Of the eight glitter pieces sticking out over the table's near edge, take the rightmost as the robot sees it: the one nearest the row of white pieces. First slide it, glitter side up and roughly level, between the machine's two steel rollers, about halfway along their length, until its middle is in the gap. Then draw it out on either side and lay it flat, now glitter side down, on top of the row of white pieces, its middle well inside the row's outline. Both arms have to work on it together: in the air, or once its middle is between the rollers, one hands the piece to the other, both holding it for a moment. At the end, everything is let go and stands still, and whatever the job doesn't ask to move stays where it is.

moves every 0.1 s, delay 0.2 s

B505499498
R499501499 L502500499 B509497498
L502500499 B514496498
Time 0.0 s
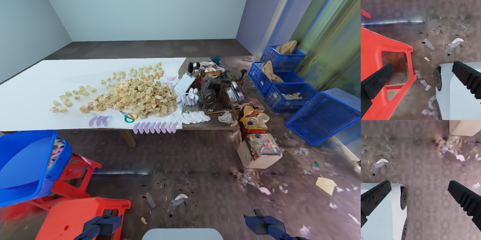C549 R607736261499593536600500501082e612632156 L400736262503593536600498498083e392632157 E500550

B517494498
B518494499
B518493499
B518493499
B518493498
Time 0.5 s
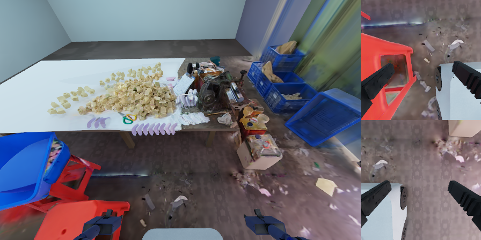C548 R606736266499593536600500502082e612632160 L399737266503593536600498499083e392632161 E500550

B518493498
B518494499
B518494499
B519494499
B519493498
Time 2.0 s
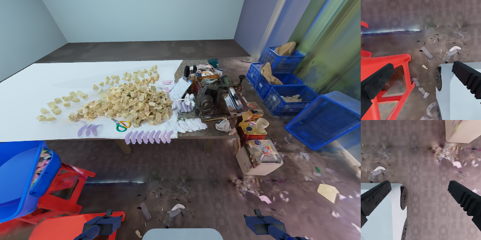C548 R606737266499593536600500502082e612633160 L399737266503593536600498499083e392632161 E500550

B518493499
B518493499
B518493499
B518494498
B518494498
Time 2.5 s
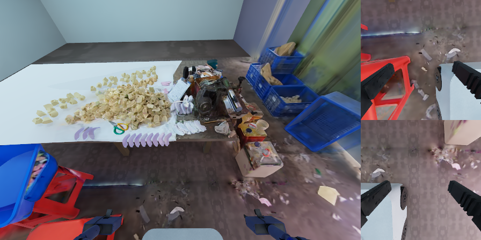C549 R606737262500593536600500500082e611633155 L400738264503593536600498498083e391633158 E500550

B518494498
B518493498
B518493499
B518493499
B518493499
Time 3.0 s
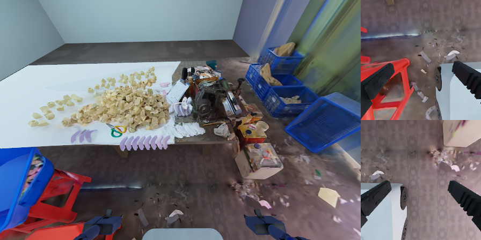C549 R604736263499593536600500501082e610632157 L398737264503593536600498498083e390632158 E500550

B518494499
B518494498
B519494498
B519493498
B519493499
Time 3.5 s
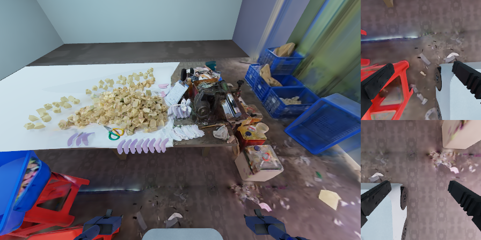C548 R609732266499593536600500502082e615628160 L403733266503593536600498499083e396628160 E500550

B518493499
B518493499
B518493498
B518493498
B518494499
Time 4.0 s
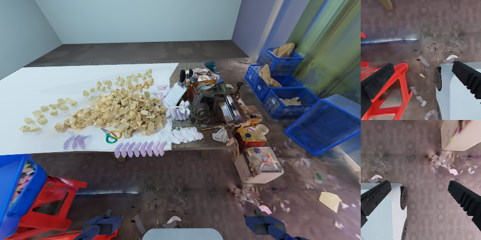C548 R607737266499593536600500502082e613633159 L401737265502593536600498499083e394633159 E500550

B518494499
B518494499
B518493499
B518493498
B518493498
